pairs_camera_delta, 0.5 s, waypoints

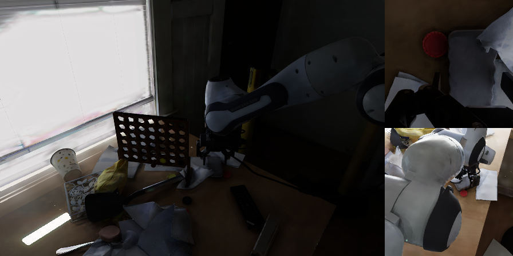R 86 137 975, 1 86 51, -100 0 1, 77. Camera 653, 1 -85 -53

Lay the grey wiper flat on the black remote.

position x=-2 y=+4 z=+5 rotation rx=+1.1 ry=-0.9 rz=+0.5 grip=+1
